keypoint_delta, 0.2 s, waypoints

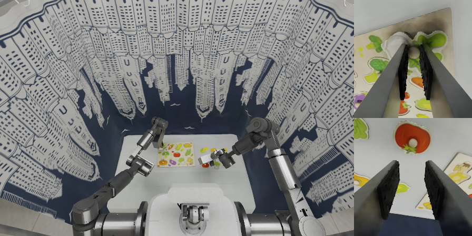R 207 1198 603, -11 94 32, -94 0 -34, 26. L -138 1237 754, 7 100 -2, 24 0 97, 12. Camera 1277, -1 76 65, 100 1 0

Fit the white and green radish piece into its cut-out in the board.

R503502500505501501497501498 L500500500499500495502500504
